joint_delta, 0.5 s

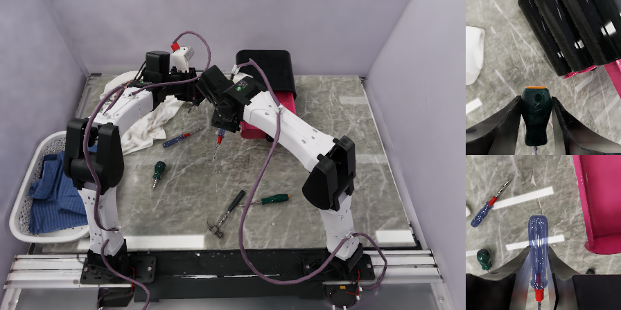R joints 45 120 120 -64 24 56, 374 11 184, 57 1 -82, -24 -96 -17, 19. L joints -14 119 95 -10 29 -10, 522 92 156, 59 -64 -48, -50 -76 41, 35. Camera -124 9 860, 50 -3 -86, -2 -100 2

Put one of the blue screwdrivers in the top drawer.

R414497621411515557481 L500500500500500500465
